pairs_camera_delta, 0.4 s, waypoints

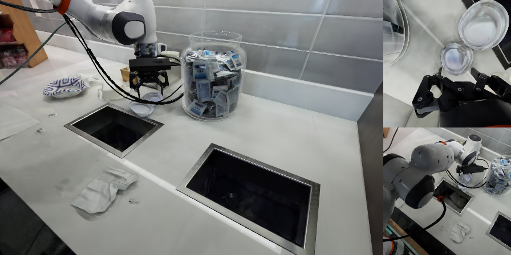R -169 -130 779, -3 79 61, -97 12 -20, 88. Camera 381, -1 -79 -61

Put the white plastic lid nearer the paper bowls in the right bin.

position x=+9 y=+17 z=-20 rotation rx=-0.5 ry=+0.5 rz=-2.2 grip=+1
